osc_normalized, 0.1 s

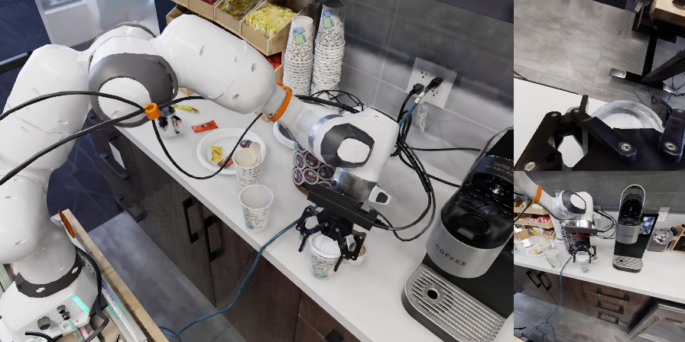R 448 -358 108, -53 -9 -84, -28 96 7, 82. Camera 13 -649 863, 48 55 -69, 75 -66 0

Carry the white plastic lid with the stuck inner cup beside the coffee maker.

[0.002, 0.002, 0.000, 0.000, 0.000, 0.000, -1.00]
